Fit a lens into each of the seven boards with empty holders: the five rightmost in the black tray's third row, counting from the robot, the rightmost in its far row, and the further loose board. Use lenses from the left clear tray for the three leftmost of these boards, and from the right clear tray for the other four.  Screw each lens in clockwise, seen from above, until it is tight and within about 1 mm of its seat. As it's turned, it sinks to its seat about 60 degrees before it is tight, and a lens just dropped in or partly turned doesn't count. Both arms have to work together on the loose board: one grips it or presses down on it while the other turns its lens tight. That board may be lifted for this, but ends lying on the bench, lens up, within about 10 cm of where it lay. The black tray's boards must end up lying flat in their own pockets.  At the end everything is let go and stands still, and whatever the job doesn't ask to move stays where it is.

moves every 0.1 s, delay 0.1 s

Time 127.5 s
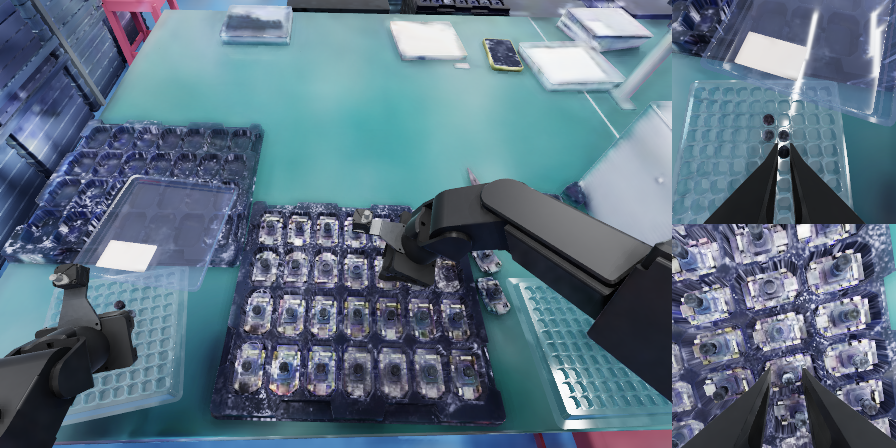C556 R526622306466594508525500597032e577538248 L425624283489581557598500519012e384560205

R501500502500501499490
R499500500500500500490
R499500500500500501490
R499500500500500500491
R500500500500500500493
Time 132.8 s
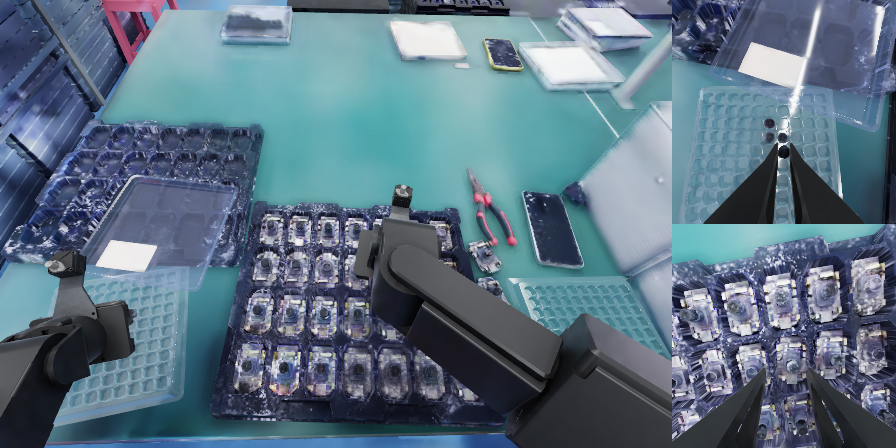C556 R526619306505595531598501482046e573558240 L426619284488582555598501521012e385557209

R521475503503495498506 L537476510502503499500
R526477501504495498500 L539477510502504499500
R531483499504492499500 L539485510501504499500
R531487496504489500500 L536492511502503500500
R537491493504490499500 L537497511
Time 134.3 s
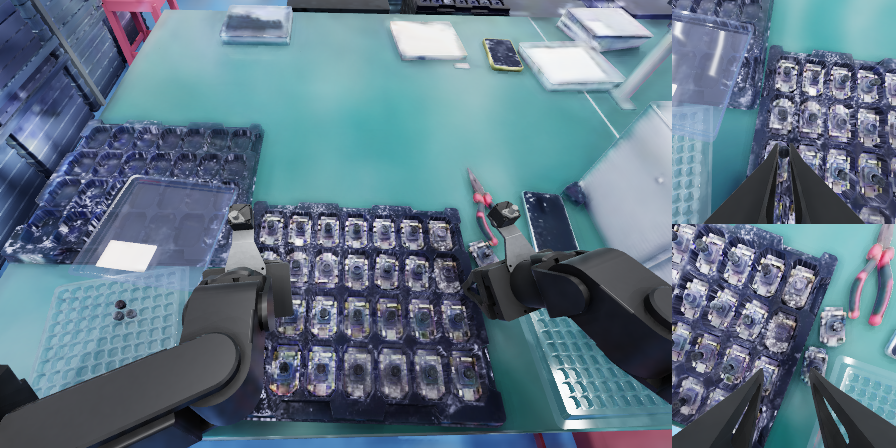C556 R562612295482591537593503537051e615545218 L479611297495582557600499510012e421559235

R544495490503491499500 L531498514
R546497489502491499500 L531498513501501501500
R548497489502491499500 L531498513
R549497489502491498500 L531499513500500501500
R548498488501492498500 L530499514
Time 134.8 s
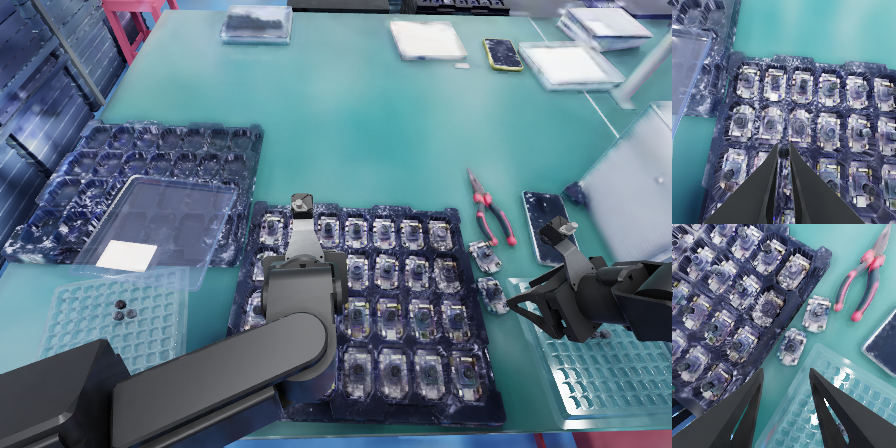C556 R576611290470588536582505557051e624537210 L496610301497582557600499506012e437559240

R550498488502491497500 L529498513501500501500
R551497489503490498500 L526499512500500501500
R549495492502492498500 L520500511
R547499495502494497500 L514503510500499500500
R539502496503494498500 L508507509
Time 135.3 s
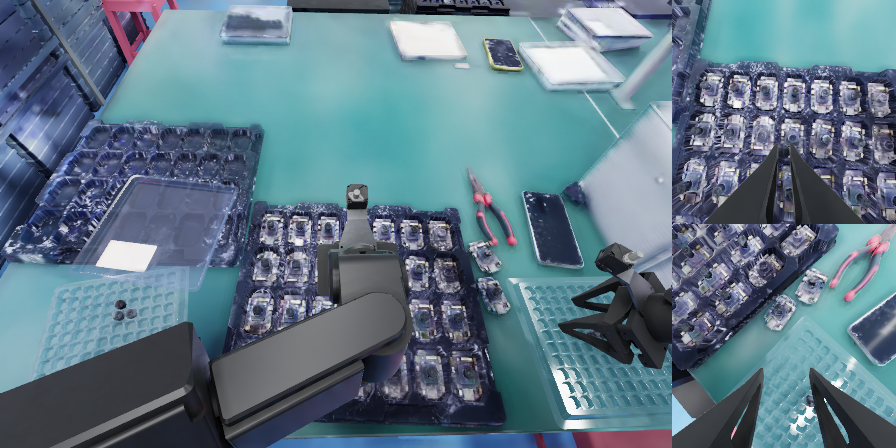C556 R592613284462587531568503574051e628532206 L512610305498582558600500503012e453557242

R535505494501496498500 L503510507
R528502496501498498500 L501509505
R522499499502498498500 L500509502
R517499500502497499500 L498509500
R516499500 L496510499
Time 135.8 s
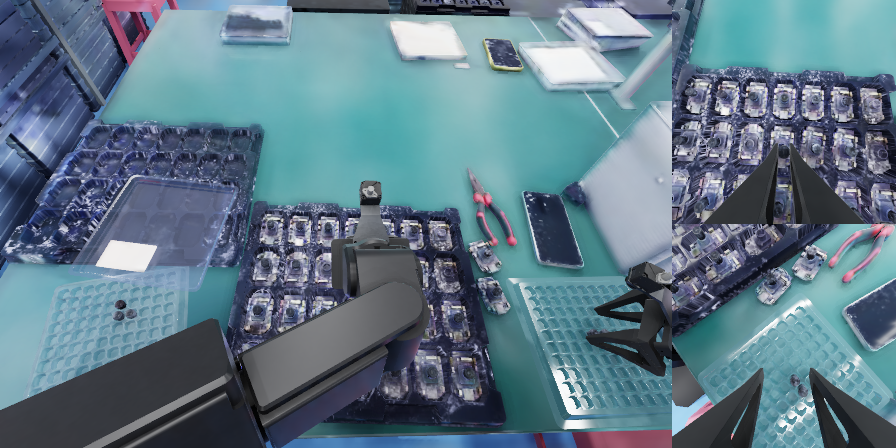C556 R602616281459586529560501580051e628532206 L515612308498581559600500503012e458556242

R515499501501499499500 L496509499
R509498501 L497507499
R507500503 L498507499
R502501504 L498509499
R500501503 L498508499
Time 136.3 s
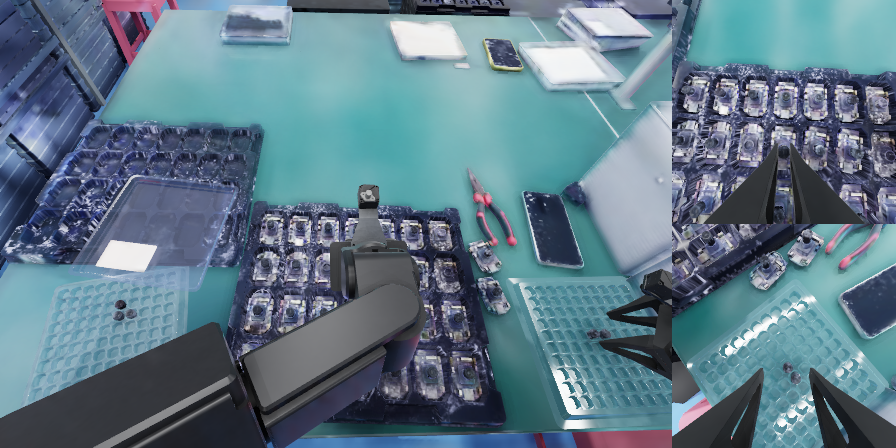C556 R607618280459586530560500580051e627532207 L515614308498581559600500503012e458557241

R500501502 L497506499
R501499501 L497504499
R501498501 L498504499
R501498502 L498504499
R501498502 L498503499
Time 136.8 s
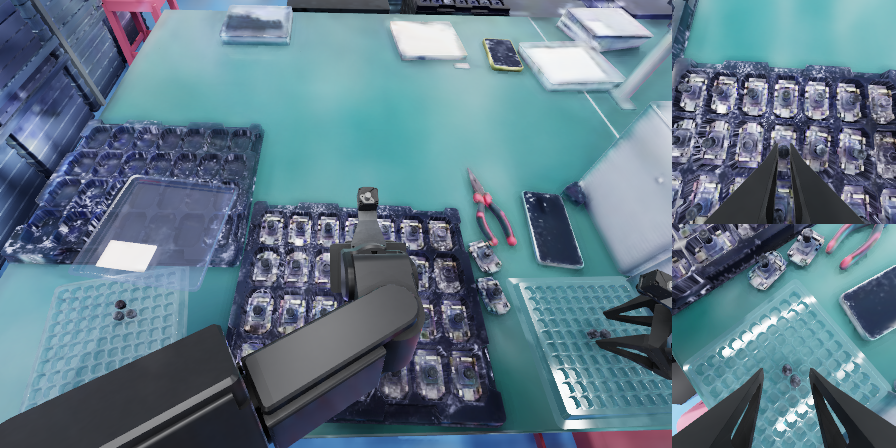C556 R607619281459586530559500580051e627532207 L515615308498581558600500504012e459558241

R501498502 L499502500
R500496502 L499501500
R500496502
R500497502
hold
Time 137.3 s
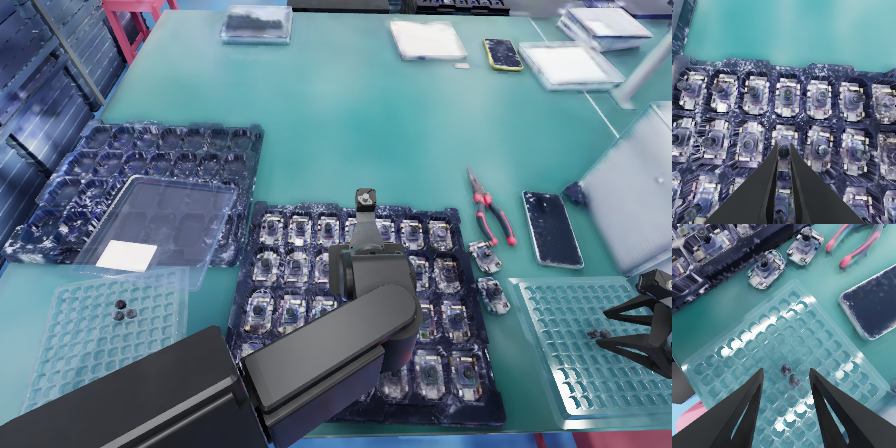C556 R607619281460586530559500581051e627532208 L514616308498582558600500504012e458558241

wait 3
R500502499500498499495 L499500498
R499503499500496499495 L498501496
R498505500500496500490 L498503497
R498506502500497500490 L501503498
R498507502499497500491 L500503501
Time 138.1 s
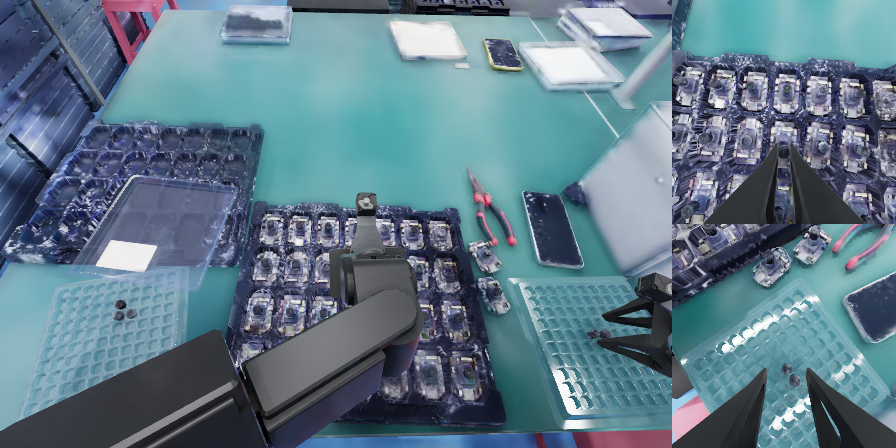C556 R607620280459587528555499584041e626532209 L515617306498582557600499505012e458559240

R498507502 L499504501
R499506503 L497505501
R500506501 L496506501
R501507501 L497506501
R500509501 L498506501
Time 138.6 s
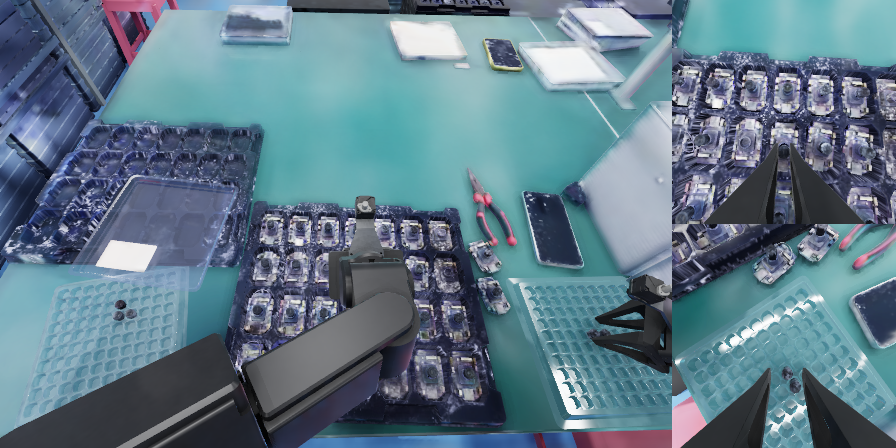C556 R607622281458587527553499585035e625533211 L514619307498581558600499504012e458560240

R498507501 L499504500
R498504500
R499503499
R499503499
R500503499
R500503499
R499503499
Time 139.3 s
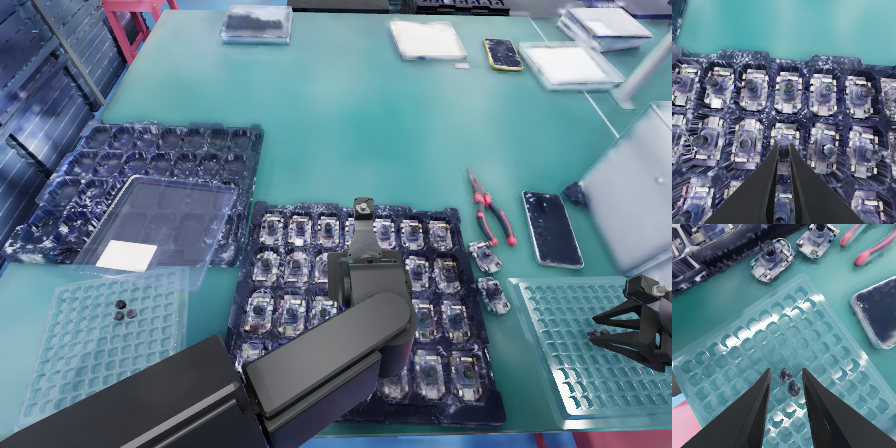C556 R607623281458587527553499585035e624534212 L514620307498581558600499504012e459560240

R498502500
R498501499
hold
hold
hold
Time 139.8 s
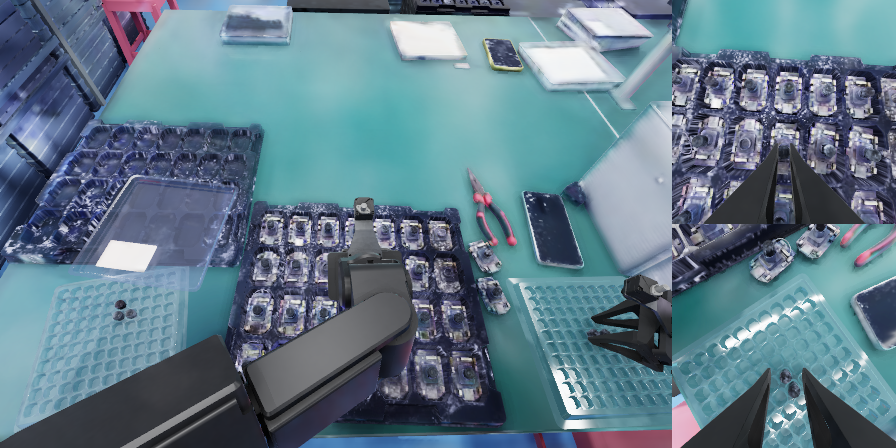C556 R606623281458587527553500585035e624534212 L514620307498581558600499504012e458560240

R500502498 L497502500501505501500
R500503498 L495504499500509501500
R500502498 L493504500500515501500
L491504500500518500500
L492503501500519501500
L493503501499519501500
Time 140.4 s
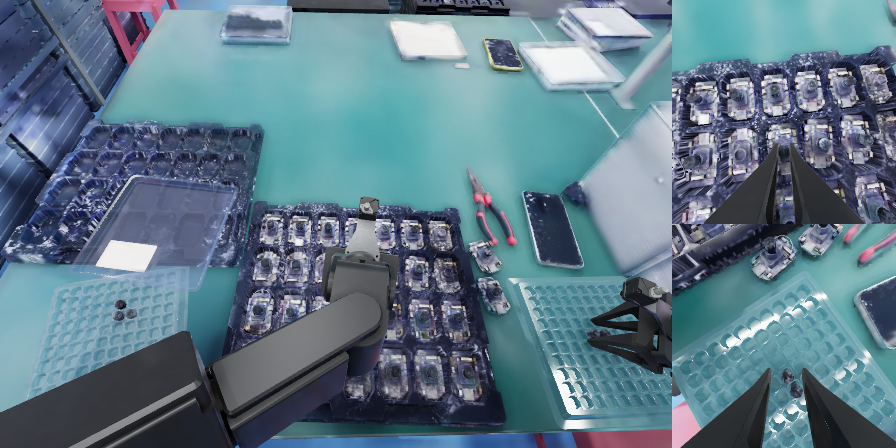C556 R606624281458587526553500585035e624534212 L515620307512580558598498482012e451559241

L494503502499519502500
L493503501500518502500
L494503501500518502500
L494503502500519502500
L495503503500519502500
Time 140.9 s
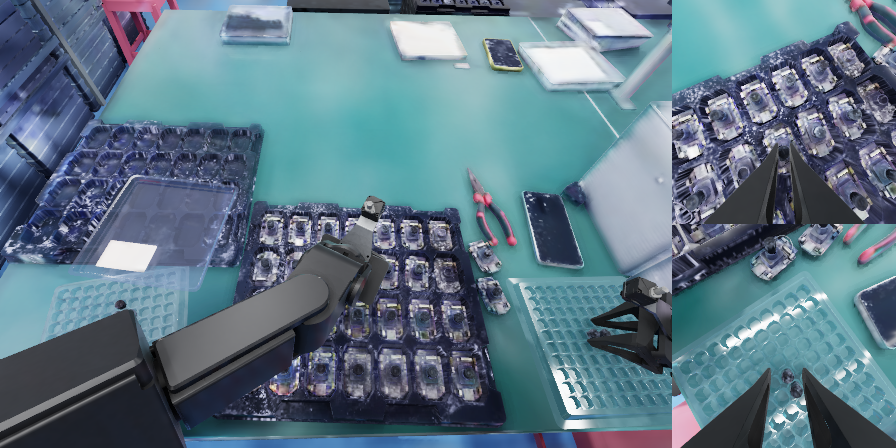C556 R606624281458587526553500585035e624534212 L516620308531581550586499449012e442555243

L494504504500518502500
L493504505501517502500
L492504506501517502500
L492503505501517502500
L493502504501517502500
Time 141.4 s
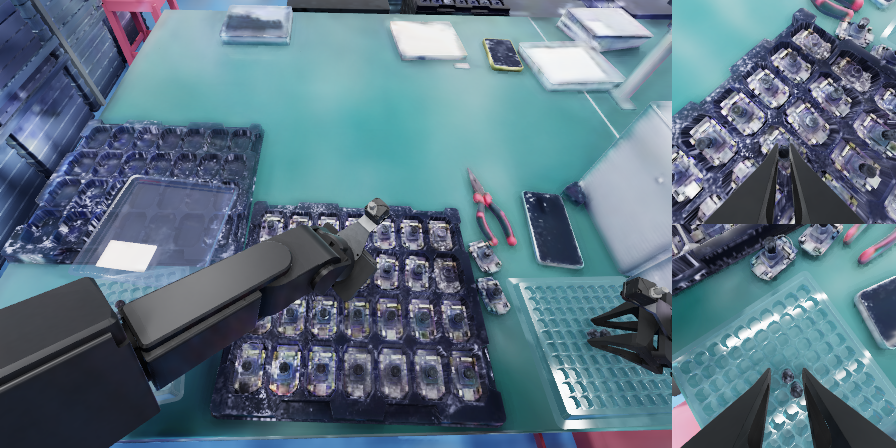C556 R606624281458587526553500585035e624534212 L516620308547580536563498422012e440549246

L495501501501516503500
L496500499501516503500
L497500499501511503500
L496500503502504503500
L497500502
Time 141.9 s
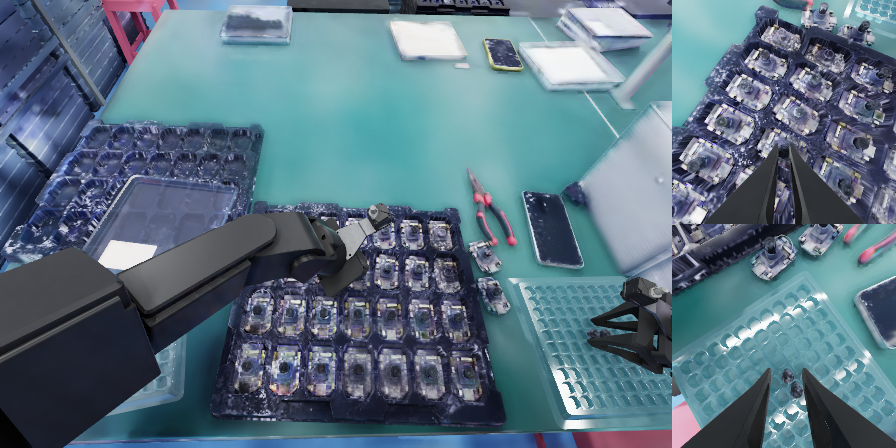C556 R606624281458587526553500585035e624534212 L516620306554581524542498409012e442544248

L497499502
L497499502
L497499502
L497499502
L498500501
hold
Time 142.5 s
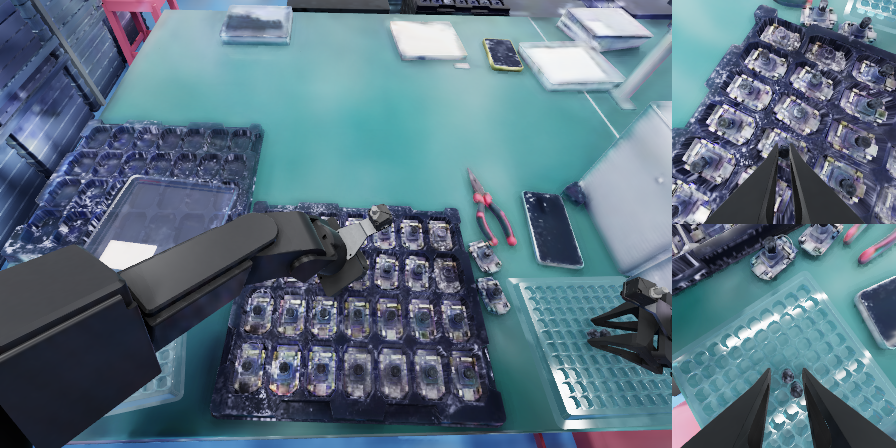C556 R606624281458587526553500585035e624534212 L516620306553581524541500409012e442544248

hold
R500500500500500500495 L501496501500500500535
R500500500500500500495 L502494502500500500535
R500500500500500500490 L505489500500496499525
R500500500500500500490 L506484498500491498506
R500500500500500500490 L512482492500488496500
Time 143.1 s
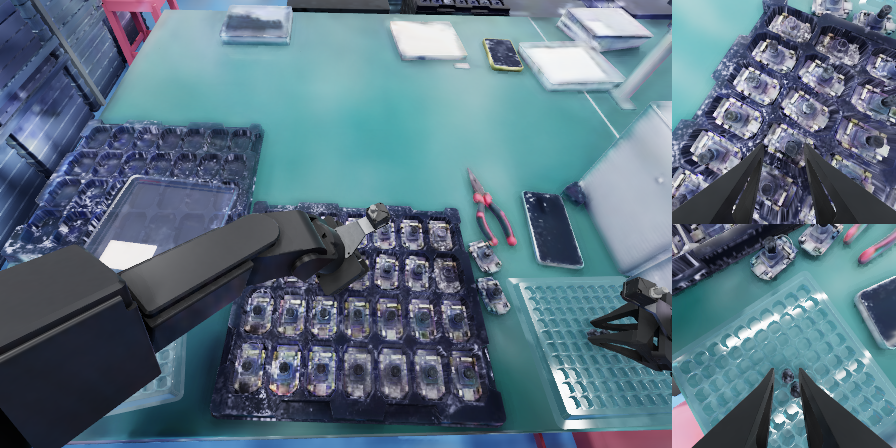C556 R606624281458587526553500585024e624534212 L514620308548583527547502412046e442544248

R500500500500500500490 L512485491500485496500
R500500500500500500491 L512493488498485496500
R500500500500500500493 L511497488498484496500
R500500500500500500494 L509497494499483496500
R500500500500500500495 L511496494499484496500
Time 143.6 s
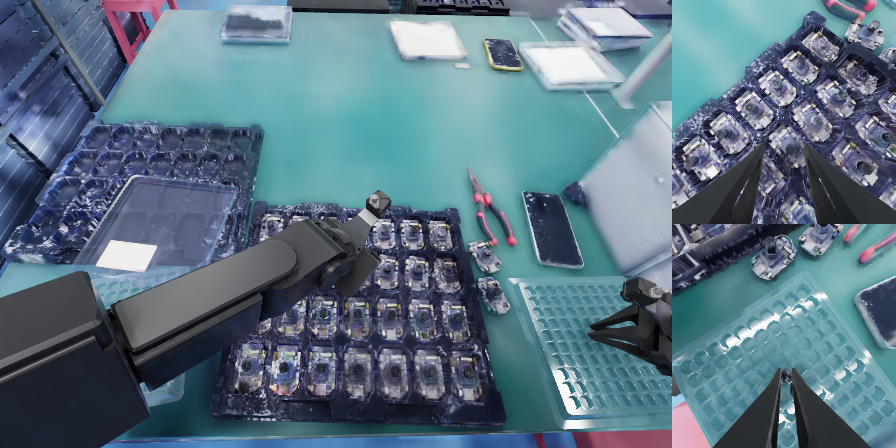C556 R606624281458587526553500585012e624534212 L514617308537582543572503431046e438548246

R500500500500500500495 L511497495499483496500
R500500500500500500505 L517496494499484496500
L517495494499484496500
L514495496500483497500
L511497496500483497500
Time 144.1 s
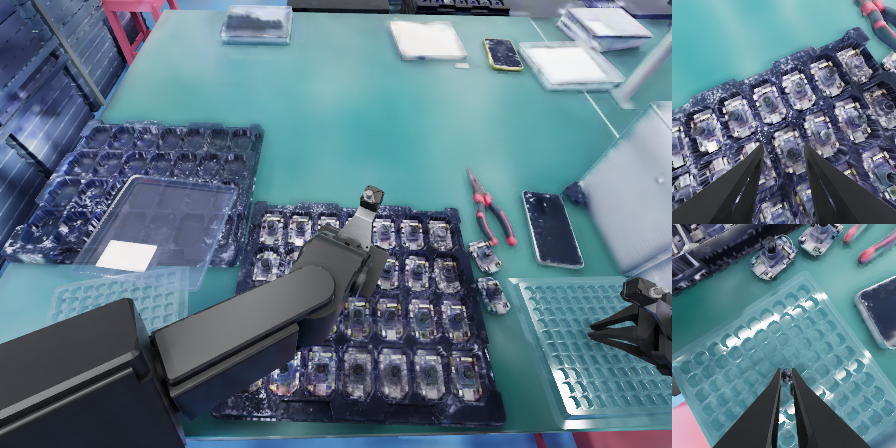C556 R606624281458587526553500585012e624534212 L514616310522582554591503459046e444553244

L511498496499483497500
L508502497499482497500
L504506499499481498500
L500510497499484499500
L499511496499489499500
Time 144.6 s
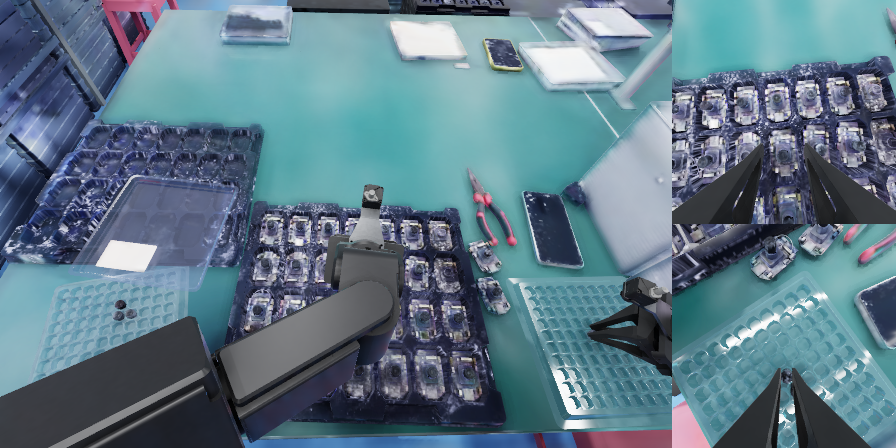C556 R606624281458587526553500585012e624534212 L516616309505581558599501489046e454557242

L497509497499490498500
L495508498499490498500
L500506497498494498500
L504507496498498499496
L503507497
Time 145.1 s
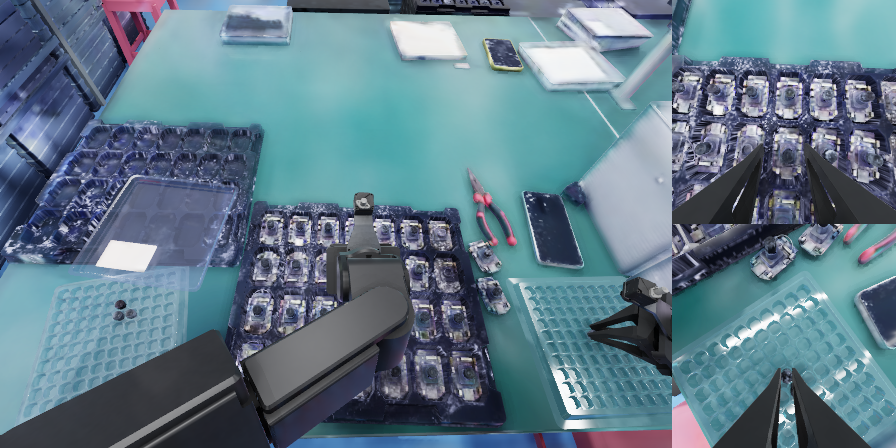C556 R606624281458587526553500585012e624534212 L514619309498581559600501503045e459559240

L503506497
L502505497
L504502498
L504502497
L504502497
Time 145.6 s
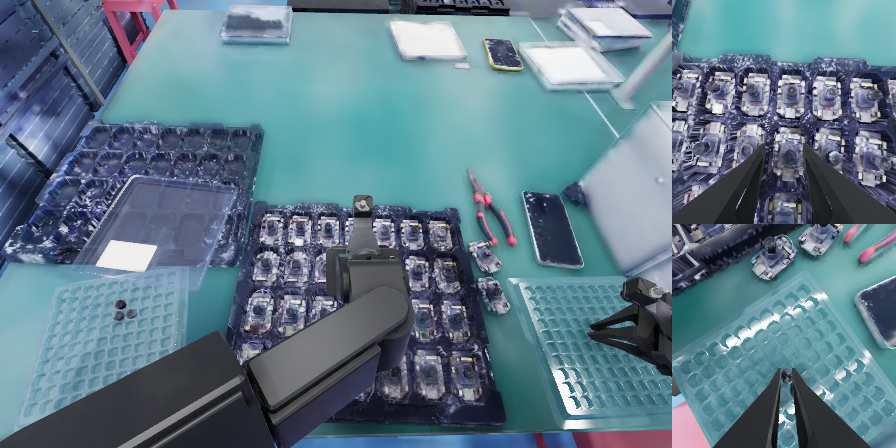C556 R606624281458587526553500585012e624534212 L513620309497581558600502504042e460560240

L504501498
L503501498
L502501499
hold
hold
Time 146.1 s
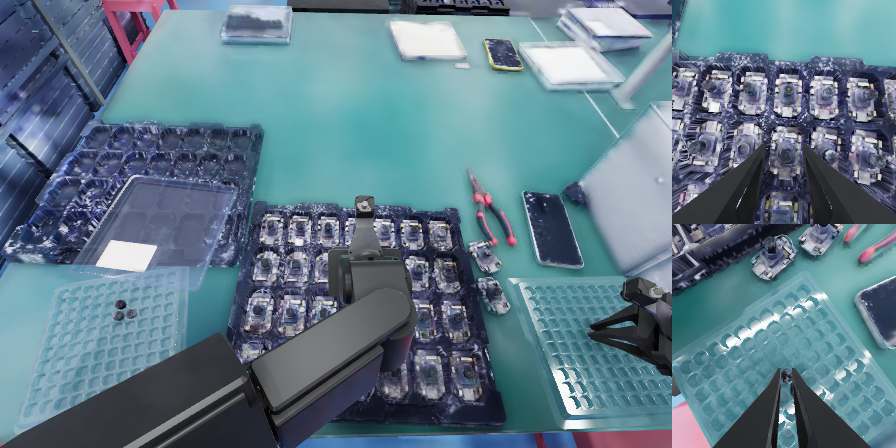C556 R606624281458587526553500585012e624534212 L514620308497581558600501504042e460560239

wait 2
L501501499
L501501498
L501502497
L502502498
L502501499501500499495
L501499499501500500495
L500500499500500500490
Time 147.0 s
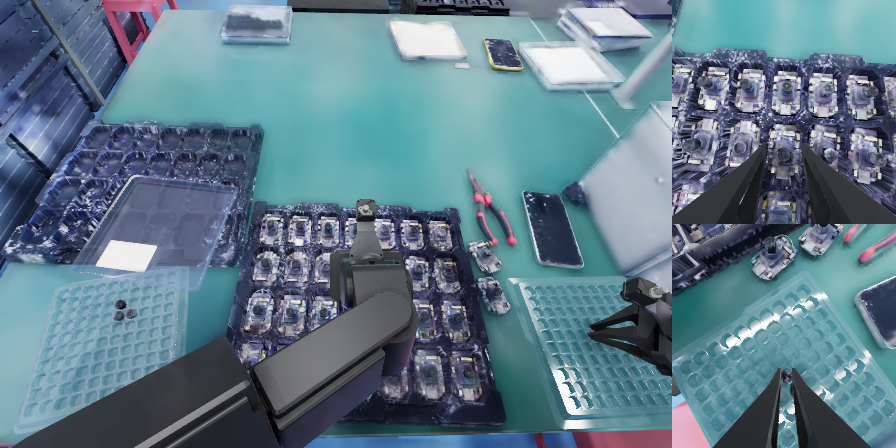C556 R606624281458587526553500585012e624534212 L515621308498581558600500504039e460561239

L501499500500501500490
L500499500500500500490
L500498500500500500490
L500499501500500500490
L500499501500500500490
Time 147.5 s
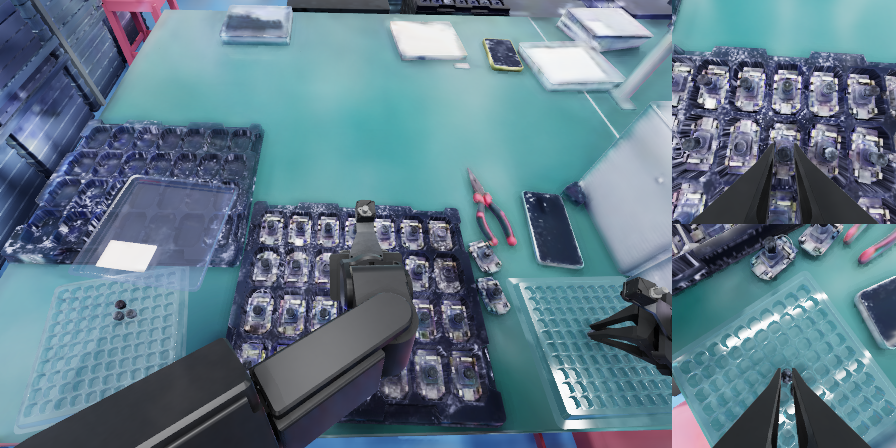C556 R606624281458587526553500585012e624534212 L515622307498581558600500504020e460561239

L499499501500500500491
L500498501500500500493
L499499501500500500494
L500500500500500500495
L499500500500500500495
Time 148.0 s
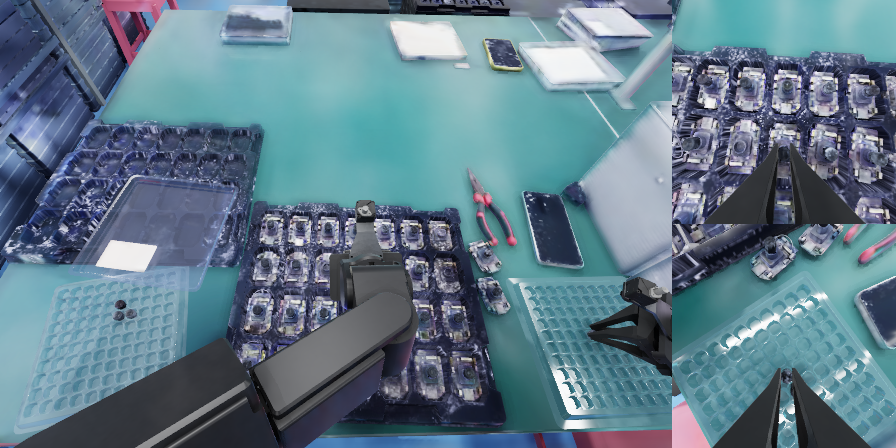C556 R606624281458587526553500585012e624534212 L515622307498581558600500504012e460561239

L499499501500500500505
hold
hold
hold
L498503498500505500500
L495506497500509500500
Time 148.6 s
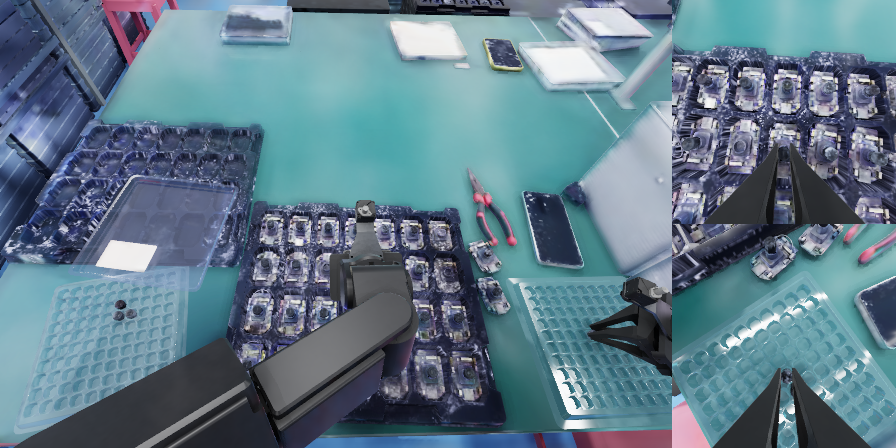C556 R606624281458587526553500585012e624534212 L515622307498582558600500503012e459561239

L492508498501514500500
L490510498501517501500
L490509498500519502500
L492507499499519502500
L492507500499518502500
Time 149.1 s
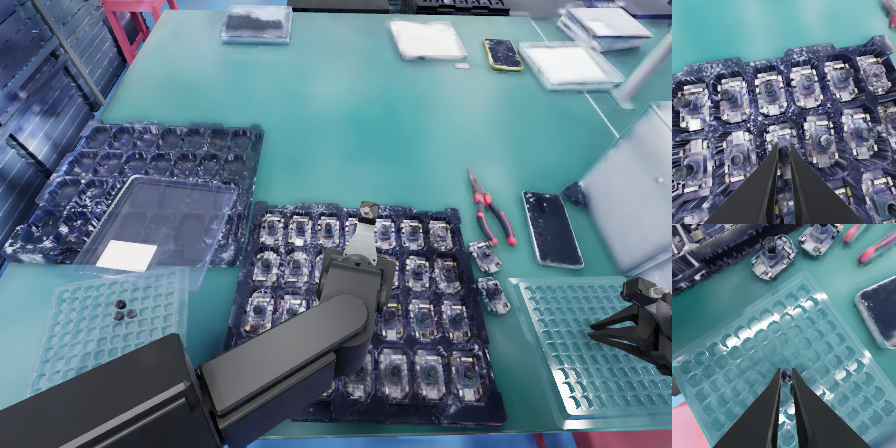C556 R606624281458587526553500585012e624534212 L516622307517580557597498474012e449560240

L492506501500518502500
L493506501500518502500
L493506502500517502500
L493506503500517502500
L493507504500517502500
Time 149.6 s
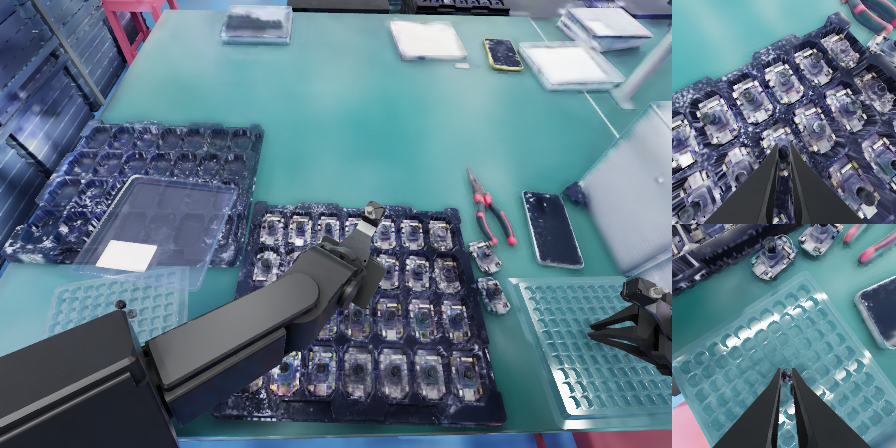C556 R606624281458587526553500585012e624534212 L516622307535580548582499442012e441555243

L493507505500517502500
L492507506500517502500
L492506505500516502500
L492504504500516503500
L495503501500515503500
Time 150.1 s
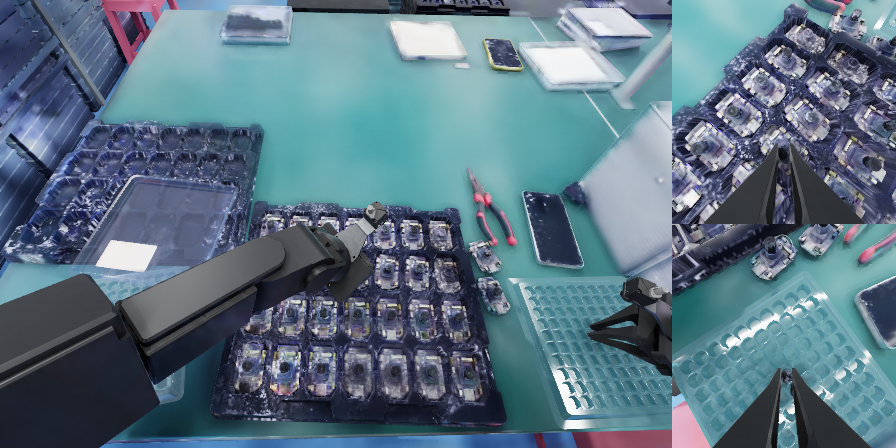C556 R606624281458587526553500585012e624534212 L516622307549580533557498418012e440549246

L498501500501514502500
L499501500501511502500
L499502501501505502500
L499503501
L499503501
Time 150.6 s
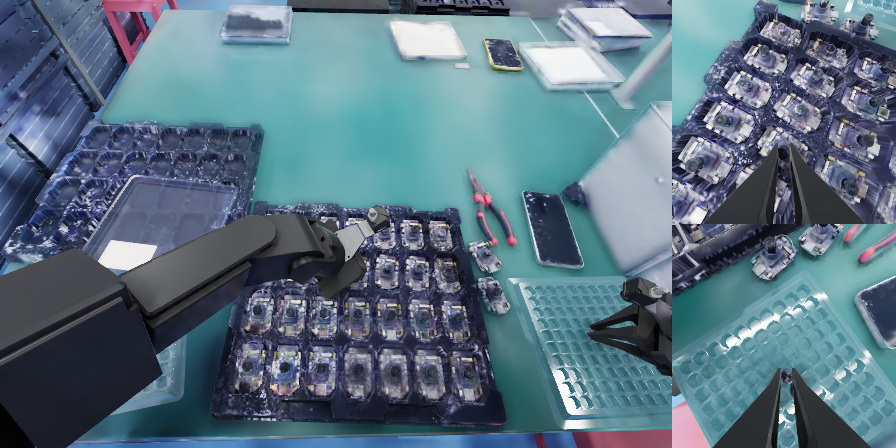C556 R606624281458587526553500585012e624534212 L516622306554581523542499409012e442545248

L499502501
L499502501
L499503501
L499502501
L499502501
L499499502500500501535
L500495503500500501535
L501488502500496500524
L504481502501493499506
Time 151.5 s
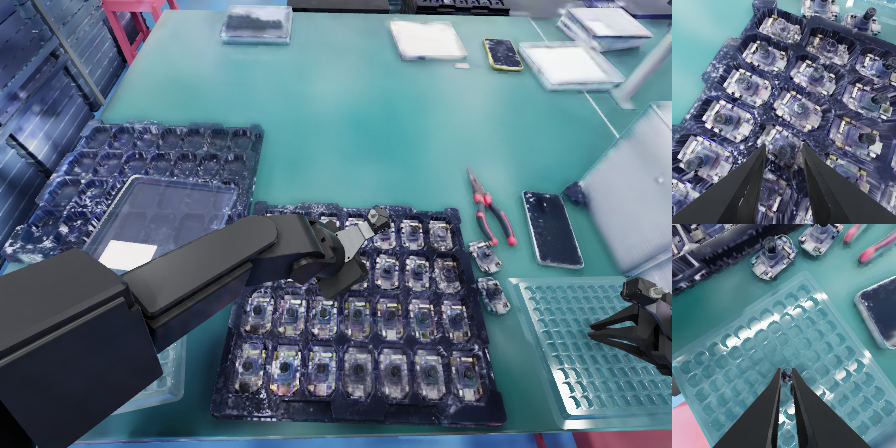C556 R606624281458587526553500585012e624534212 L515622306551583524543500410043e442545248

L511478496500492497500
L508483496500489497500
L505490496500487497500
L504496493499488497500
L504502491498488498500
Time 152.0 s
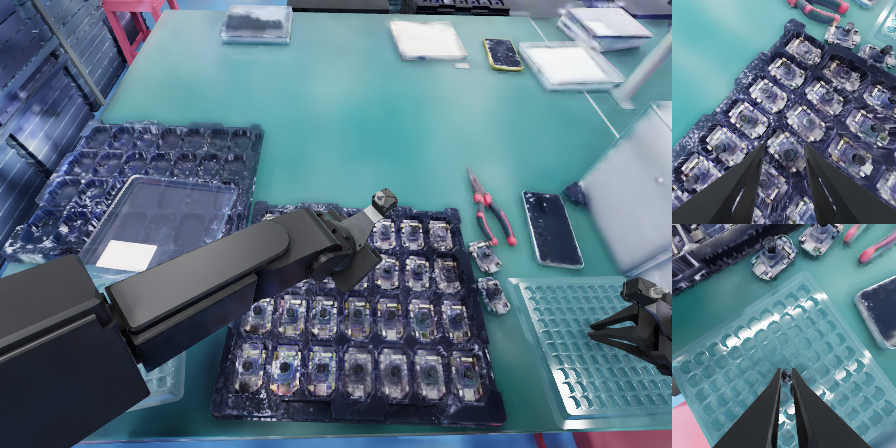C556 R606624281458587526553500585012e624534212 L517615308545582536561502420046e439546247

L503500494499487498500
L504498497499487498500
L506498496499488498500
L506501496499487498500
L510502492499488497500
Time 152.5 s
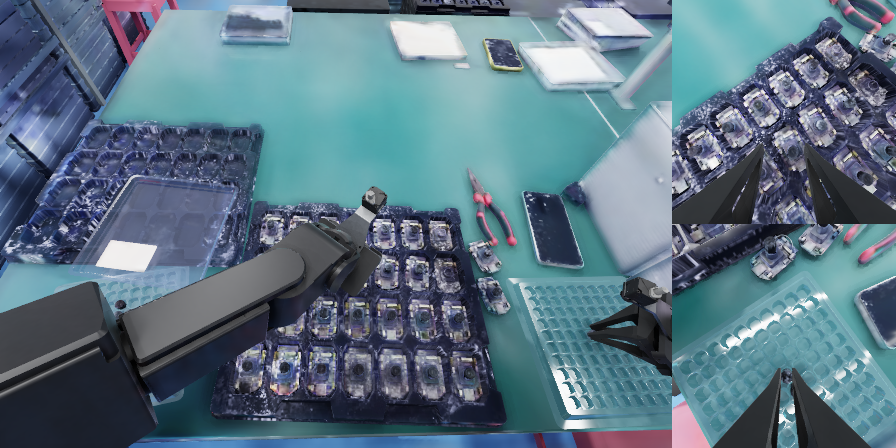C556 R606624281458587526553500585012e624534212 L514616309533582547580502439046e439550245

L510504492499488497500
L507505495500488498500
L506503496500493498500
L504504497499494498500
L498505500500490499500
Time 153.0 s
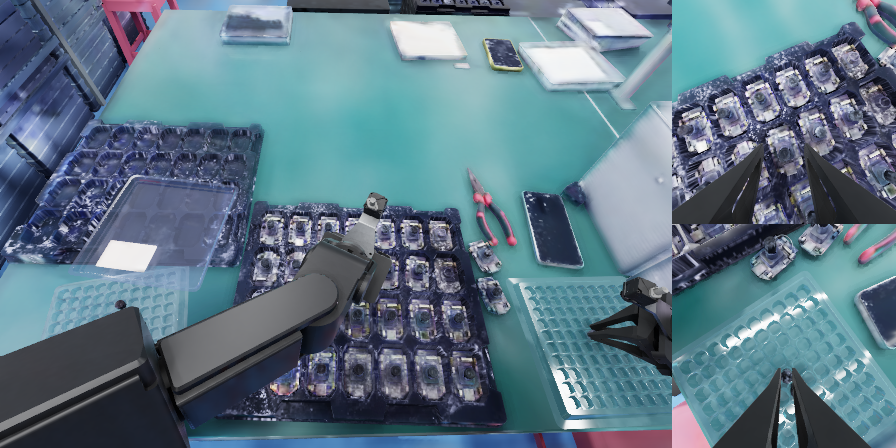C556 R606624281458587526553500585012e624534212 L515618308525582552590501456046e444555243

L500505499500491499500
L503507497499497499496
L501507499
L497506501
L498504500
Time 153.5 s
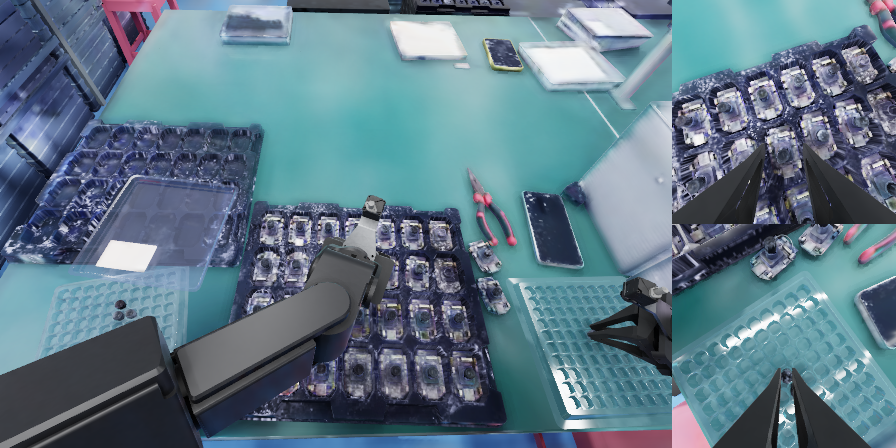C556 R606624281458587526553500585012e624534212 L515620308521581554593501463042e446557242

L500503499
L500502499
L500502499
L500502499
hold
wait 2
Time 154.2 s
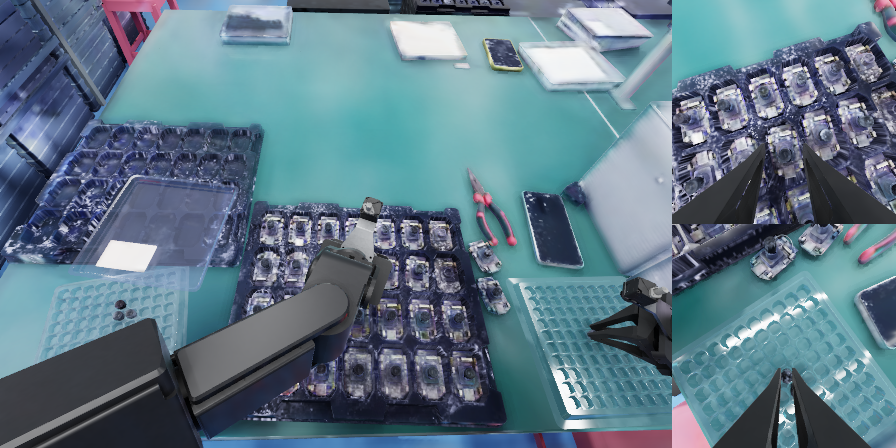C556 R606624281458587526553500585012e624534212 L515621308521582554593500464042e446557242

hold
L500501499
L500502498
L500502498500500500495
L500501499500500500495
L500499500500500500490
L500499500500500500490
L501499500500500500490
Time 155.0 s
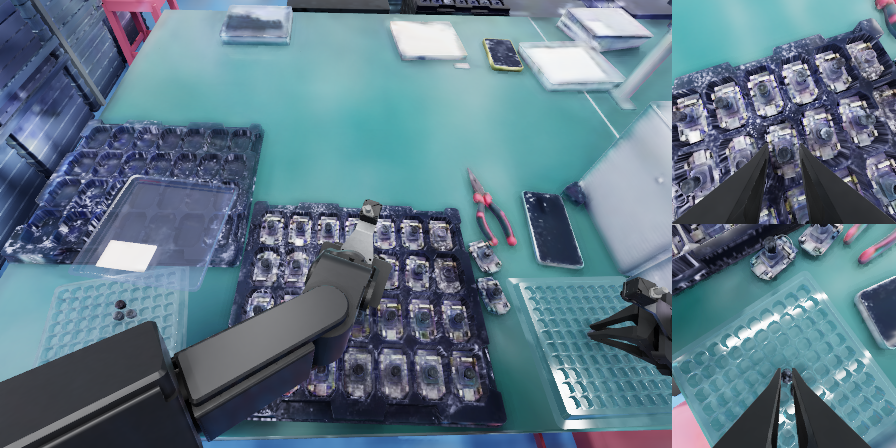C556 R606624281458587526553500585012e624534212 L515621307521582554593500464032e446558242

L501499500500500500490
L501499500500500499490
L500499500500500499490
L499500500500500500491
L499500500500500500493
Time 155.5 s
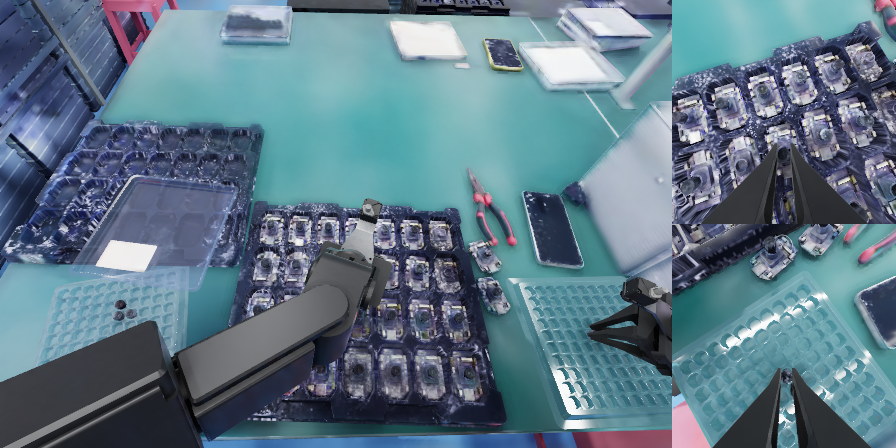C556 R606624281458587526553500585012e624534212 L515621307521582554593500464013e446558242

L499500500500500500494
L499500500500500500495
L499501500500500500495
L499504498500500500505
L499507497
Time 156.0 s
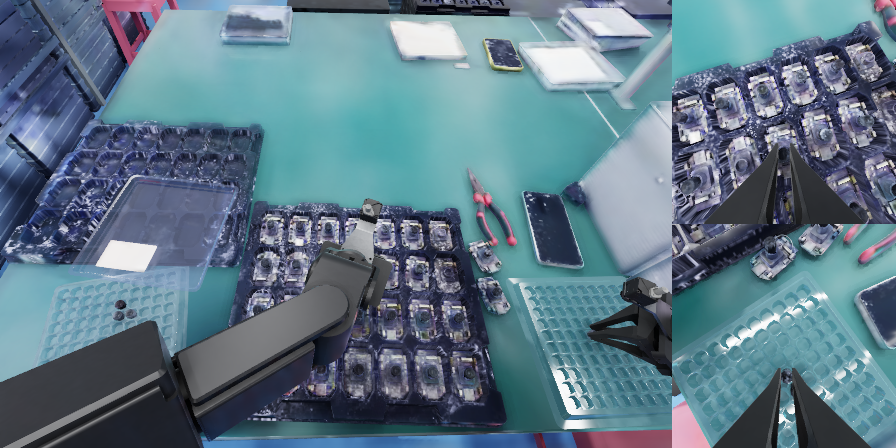C556 R606624281458587526553500585012e624534212 L515621307521581554593500464012e446558242

L499507497
L499507496499503500500
L498506497499505501500
L498506497499509501500
L497505499499511501500
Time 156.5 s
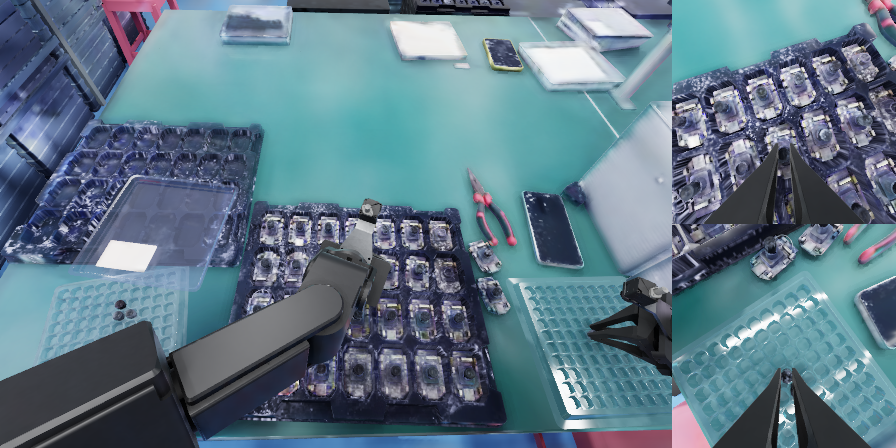C556 R606624281458587526553500585012e624534212 L515621308524581554592499460012e444558242

L497505499499512501500
L496505500499511502500
L496505500500511502500
L496505501500511502500
L497504501500511502500
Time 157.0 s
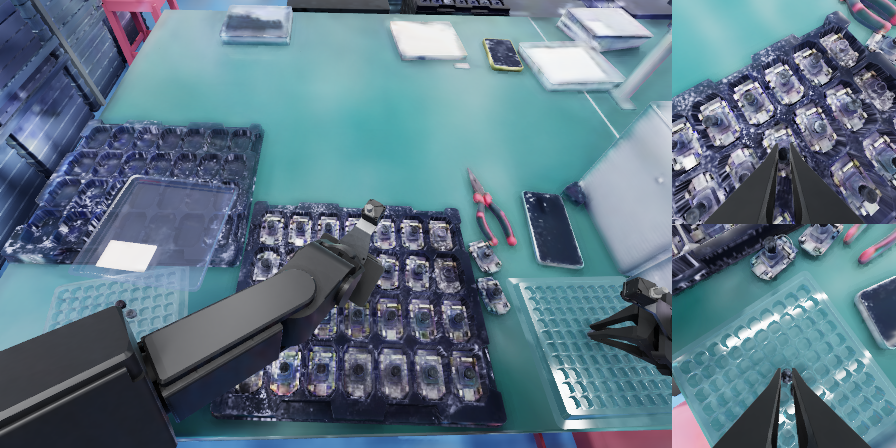C556 R606624281458587526553500585012e624534212 L516621308535581548581499441012e440555243

L496503501499510502500
L496502500500510501500
L498501499500510501500
L499501498500507501500
L498501500
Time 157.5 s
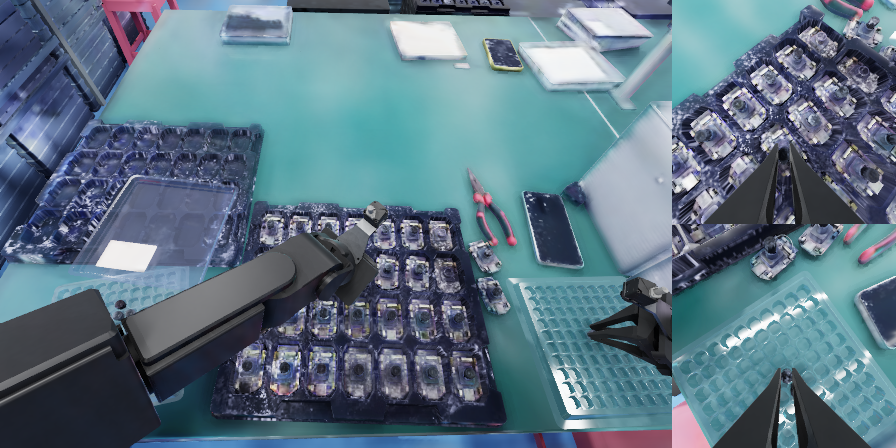C556 R606624281458587526553500585012e624534212 L516621307543581541569499428012e439551244

L498501500
L499501500
L498502502500505501500
L497503504500509501500
L494504505500513502500
L494504506500517502500
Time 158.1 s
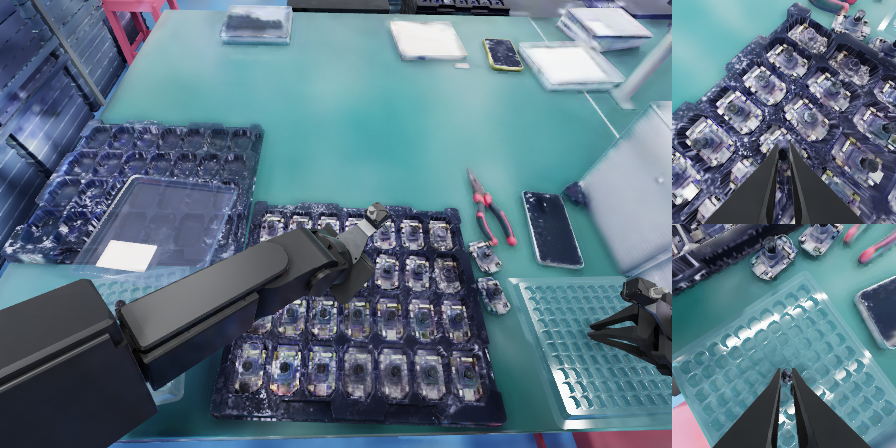C556 R606624281458587526553500585012e624534212 L516621307548581535560499420012e439549245

L496502503501518502500
L497500500501517503500
L497500501500509503500
L498501504501502502500
L498501504
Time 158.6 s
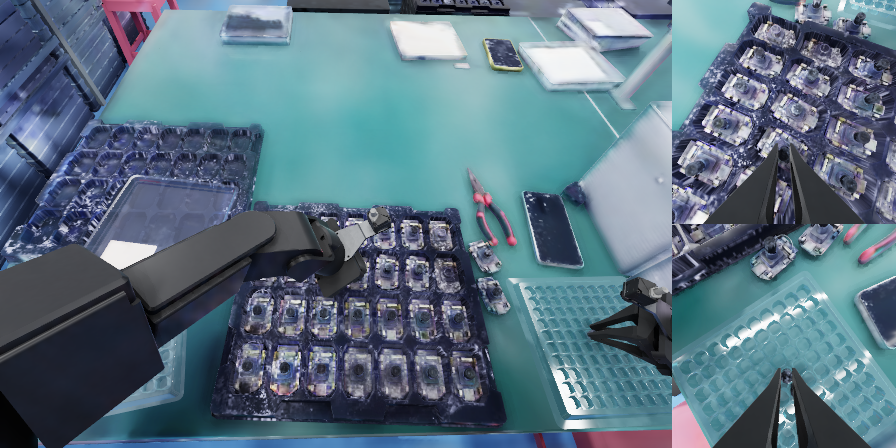C556 R606624281458587526553500585012e624534212 L516621306555581521538499407012e443544248

L498501503
L498501503
L498501502
L498501502
L499500501
